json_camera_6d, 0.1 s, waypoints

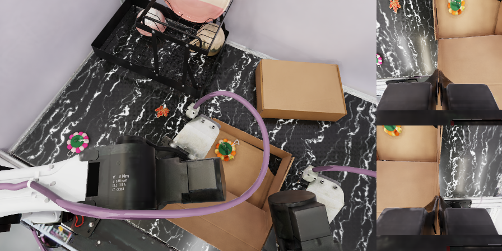R 176 212 469, 25 -1 97, 90 38 -23, 1. L -26 104 507, 21 -6 98, 85 51 -15, 1. Camera 750, -1 -35 -94
{"right": {"position": [0.176, 0.212, 0.469], "rotation": [0.362, -0.927, -0.099, 0.899, 0.375, -0.225], "gripper": 0.001}, "left": {"position": [-0.026, 0.104, 0.507], "rotation": [0.490, -0.857, -0.158, 0.846, 0.511, -0.153], "gripper": 0.001}}

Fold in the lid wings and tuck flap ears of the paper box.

{"right": {"position": [0.171, 0.219, 0.465], "rotation": [0.343, -0.937, -0.063, 0.917, 0.349, -0.193], "gripper": 0.000}, "left": {"position": [-0.031, 0.113, 0.508], "rotation": [0.519, -0.849, -0.103, 0.831, 0.529, -0.171], "gripper": 0.000}}
